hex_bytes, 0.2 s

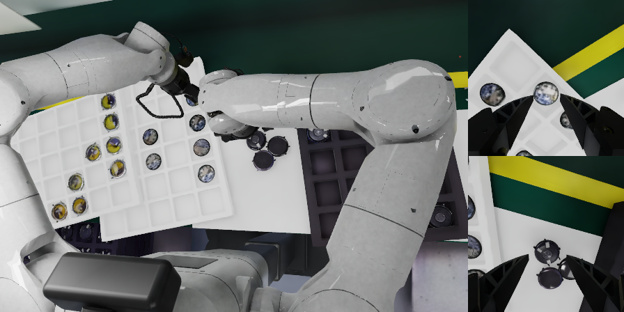R -176 811 194, 0 100 0, 98 0 22, 64. L -356 822 325, 0 100 -1, 83 0 -55, 57. Camera 865, -26 95 17, 96 27 0

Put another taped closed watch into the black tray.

7FC8018D680B8038024C675784567260687D68226A
